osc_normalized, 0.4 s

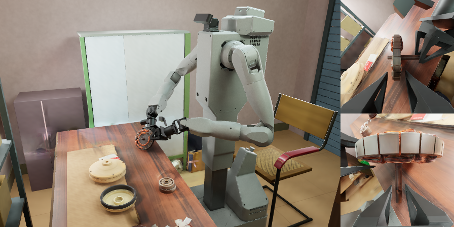R 455 -63 26, 28 74 -61, 73 -58 -36, 32. L 459 19 79, 74 -46 -49, -67 -53 -51, 41. Camera 861 1440 775, -32 -88 -34, -94 34 0

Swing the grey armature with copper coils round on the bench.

[0.001, -0.001, -0.005, 0.004, 0.004, -0.001, 0.70, 0.012, 0.006, -0.002, 0.011, 0.005, -0.007, 0.53]
